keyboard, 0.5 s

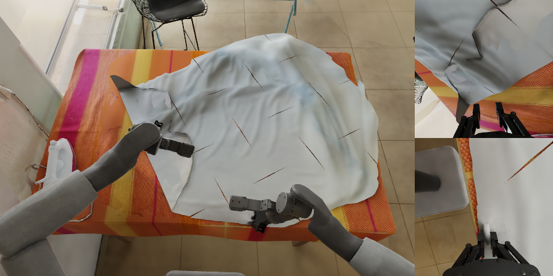R 132 990 206, -30 95 5, 18 1 98, 10. L -195 845 475, -6 84 54, -38 48 -79, 25. Camera 1013, -2 88 47, 100 3 0

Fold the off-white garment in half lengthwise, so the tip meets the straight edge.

R> a51 s3 e5 x10 L> d7 f14 w10 k2 e7 j5 x1
